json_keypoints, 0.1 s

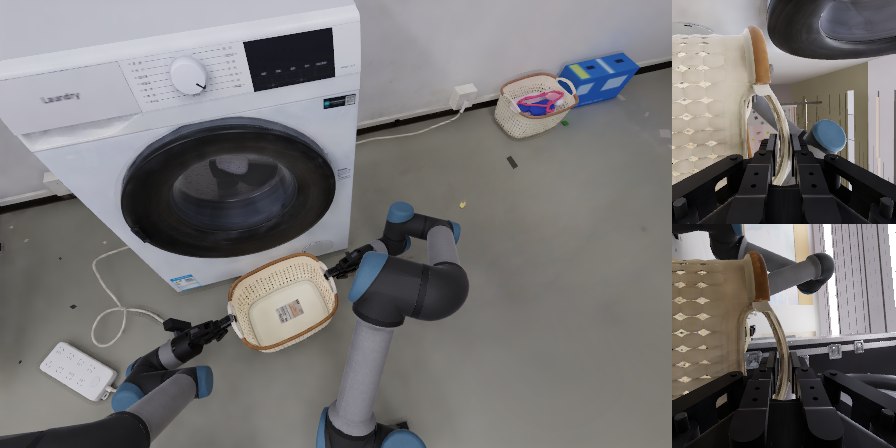R 485 -215 209, -28 91 30, 6 -29 95, 12. L 429 93 207, 17 -94 29, -4 29 96, 12. Camera 78 -111 1196, 49 -14 -86, -28 -96 0
{"right": {"points": [519.0, -324.5, 173.0, 484.3, -210.4, 193.6, 486.1, -219.6, 223.6]}, "left": {"points": [409.3, 206.2, 172.2, 428.8, 97.8, 222.4, 430.2, 88.6, 192.1]}}

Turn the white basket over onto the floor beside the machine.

{"right": {"points": [513.5, -341.0, 171.3, 482.4, -226.5, 194.5, 487.5, -234.6, 222.6]}, "left": {"points": [409.4, 190.5, 173.3, 433.5, 82.7, 222.6, 431.3, 73.2, 193.2]}}
